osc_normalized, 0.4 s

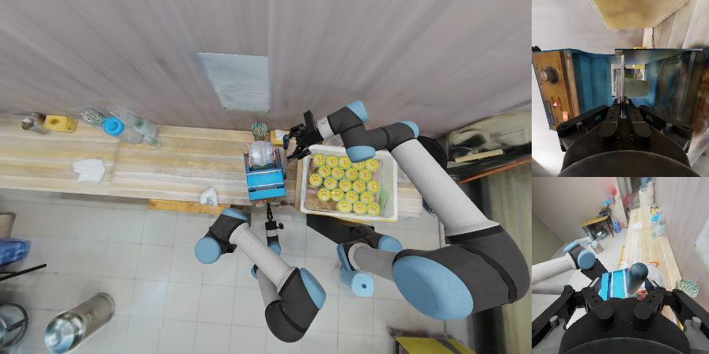R 439 55 603, -23 78 -59, 96 7 -28, 84. L 188 129 165, 99 12 1, 1 0 -100, 6. Camera 215 137 1280, 15 1 -99, 0 -100 -1

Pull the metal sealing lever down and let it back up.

[0.020, -0.115, 0.073, 0.000, -0.001, 0.004, -0.99, -0.147, -0.021, 0.000, 0.000, 0.000, 0.000, 0.93]
